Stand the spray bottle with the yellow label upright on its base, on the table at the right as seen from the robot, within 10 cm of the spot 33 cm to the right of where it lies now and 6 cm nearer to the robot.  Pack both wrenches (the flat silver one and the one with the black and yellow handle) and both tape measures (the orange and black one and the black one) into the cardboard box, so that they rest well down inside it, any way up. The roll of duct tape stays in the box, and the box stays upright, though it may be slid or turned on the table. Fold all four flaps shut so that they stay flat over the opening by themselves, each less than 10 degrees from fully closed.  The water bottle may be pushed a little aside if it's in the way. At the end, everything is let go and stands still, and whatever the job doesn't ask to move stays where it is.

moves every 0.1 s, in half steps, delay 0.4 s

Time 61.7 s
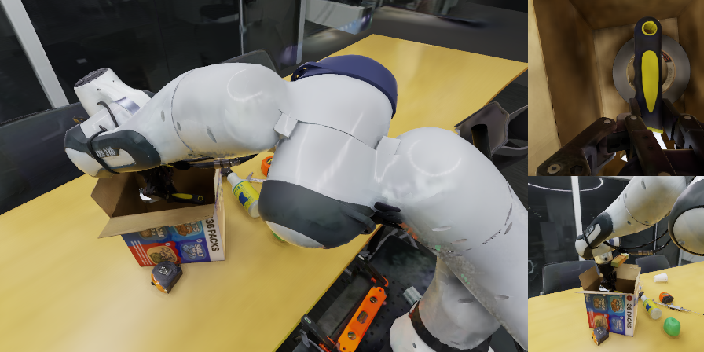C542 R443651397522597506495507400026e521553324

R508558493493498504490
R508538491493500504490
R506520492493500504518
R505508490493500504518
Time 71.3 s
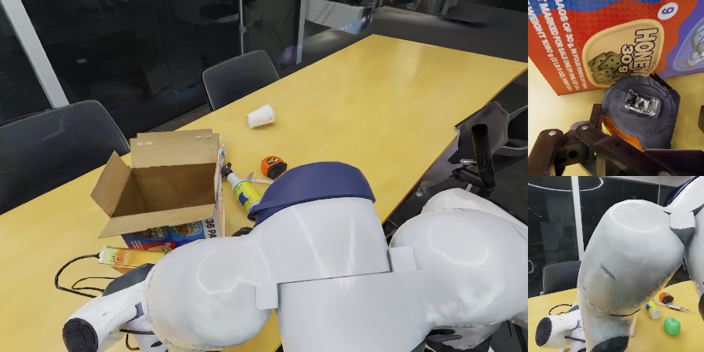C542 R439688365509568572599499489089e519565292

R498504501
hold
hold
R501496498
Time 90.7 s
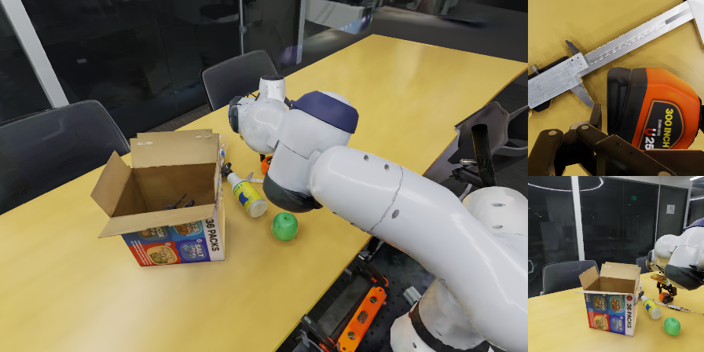C542 R511690473501600498423502564090e523584362

R497502503
hold
hold
hold
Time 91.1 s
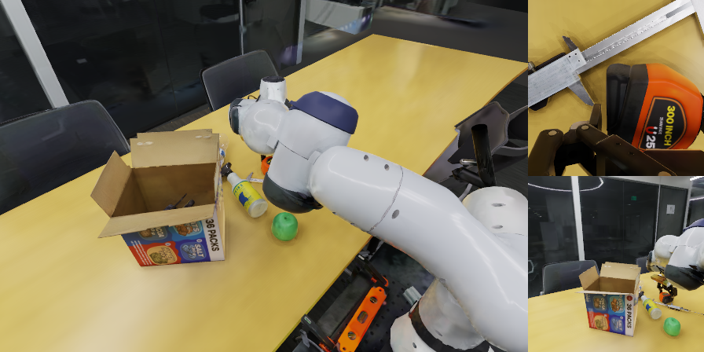C542 R511691474501600500423501564090e523584362

hold
hold
R496498499
R496498499
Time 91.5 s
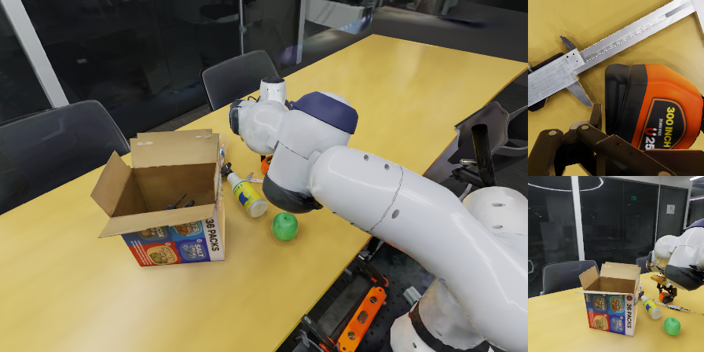C542 R511692474501600501423500564090e523584362

hold
hold
hold
hold
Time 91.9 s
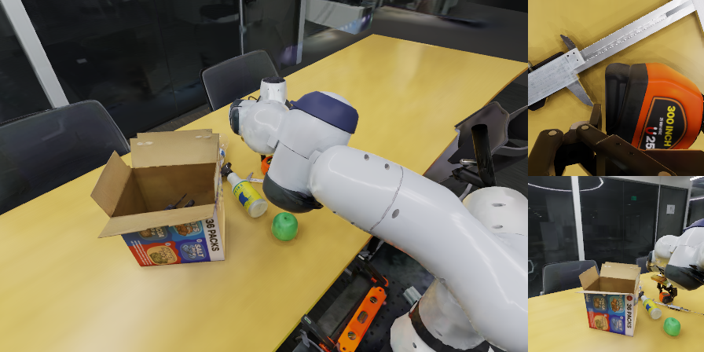C542 R511692474501600501423500564090e523584362

hold
R500500500498500501460
R500500500500500500460
R500500500500500500460
R500500500500500500460
R500500500500500500460
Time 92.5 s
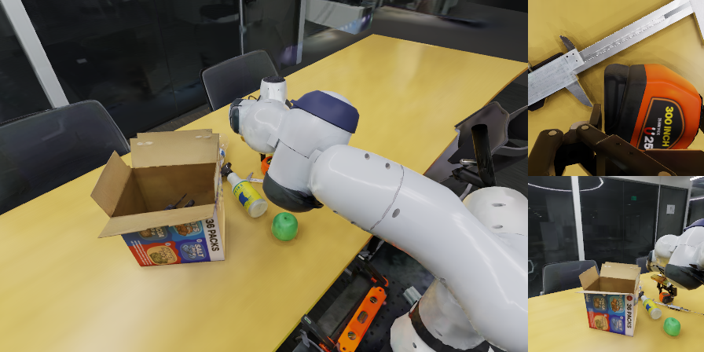C542 R511691474500600500423500564088e523584362

R500500500500500500460
hold
hold
hold
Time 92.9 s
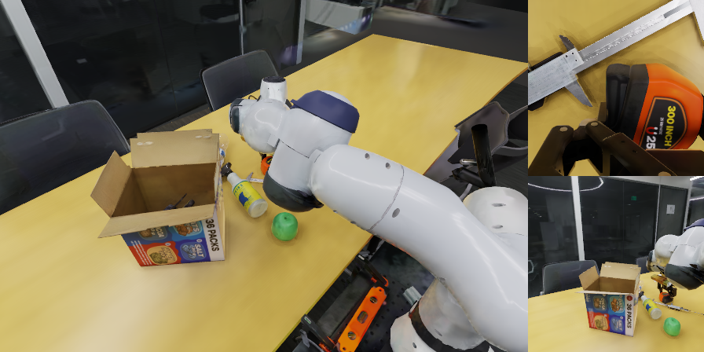C542 R511691475500600500423500564079e523583362

hold
R499482498
R501462498
R499416490
R496372480498498501490
R492334450496494499490
R488318422494490500490
R483322392494484500490
R481334372491480498490
R482346359491478498490
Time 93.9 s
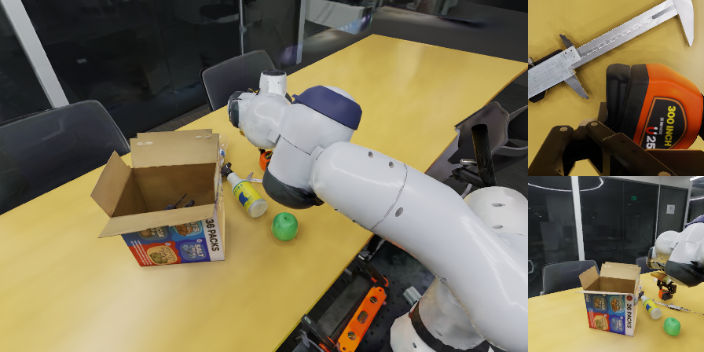C542 R509683475499600501422499563079e523579361

R482352359491478498490
R484354361492478500490
R486352365492478502490
R484350367492476502490
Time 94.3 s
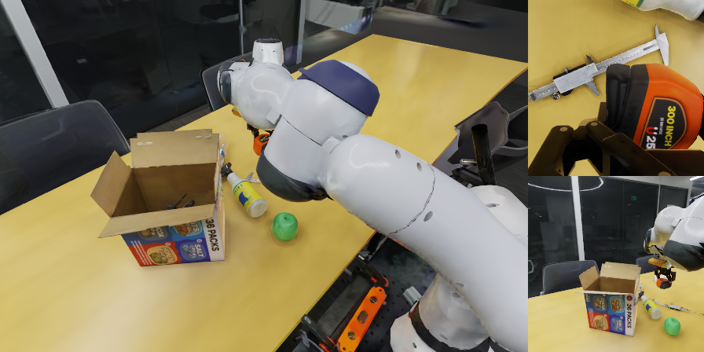C542 R504658464499600499417499555079e523564349

R483348370492476502490
R481348370492476502490
R478348373492478502490
R465354373491476505490
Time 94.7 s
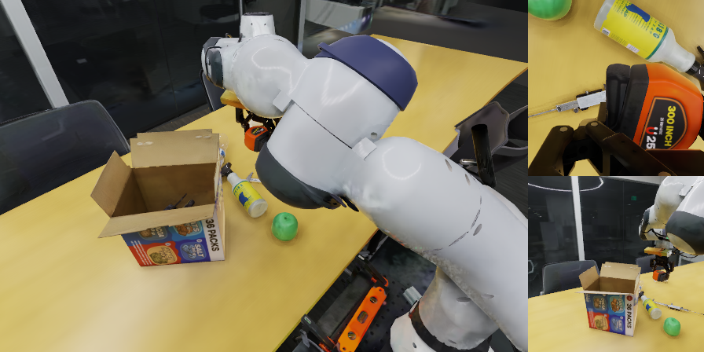C542 R499638446500600496410501544079e525551333

R453360376491474505490
R428380381492470502490
R405394388492466502490
R378428409494466502490
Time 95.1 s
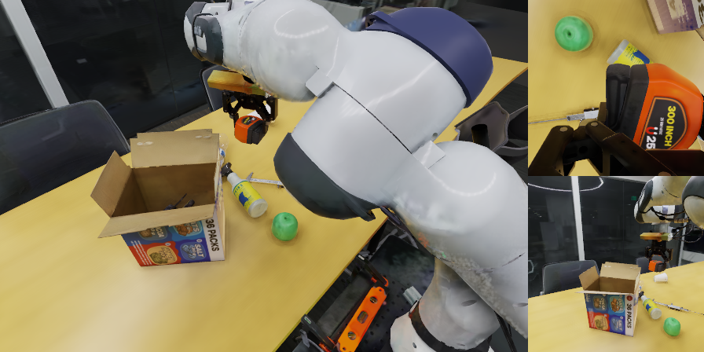C542 R493618428500600492405502532079e531540320

R360456426496466499490
R356490450496470499490
R358512469496474499490
R378522488498482499490
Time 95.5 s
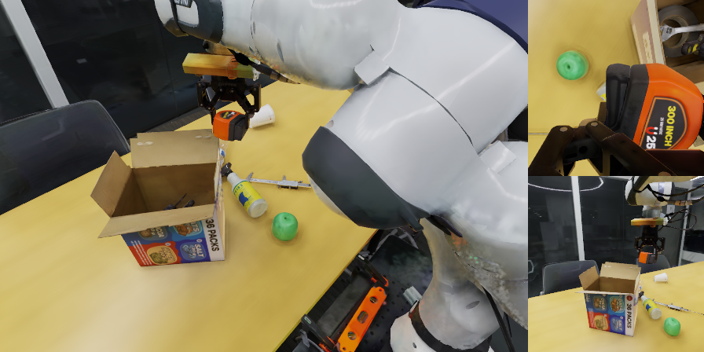C542 R481604410498599487401500515079e537535314

R396528501501486496490
R423524506502490493490
R441518505502494493490
R464506504502496493490
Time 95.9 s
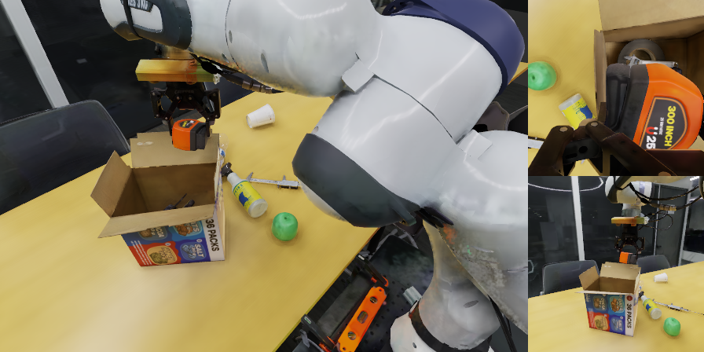C542 R459605400498598483400498498079e533538318

R480496502502500493490
R490490501503502495490
R493490498
R494492495
